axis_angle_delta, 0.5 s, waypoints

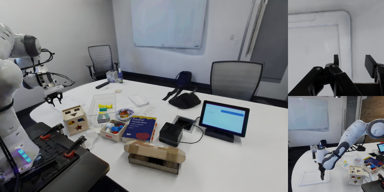R 435 569 76, 7 0 -100, -98 20 -7, 48. Camera -60 -638 660, 75 48 -45, 52 -85 -4

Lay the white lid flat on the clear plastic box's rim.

position: 0.4 1.5 -1.4; rotation: -0.18 -0.12 0.98 5.0; gripper: 4.8
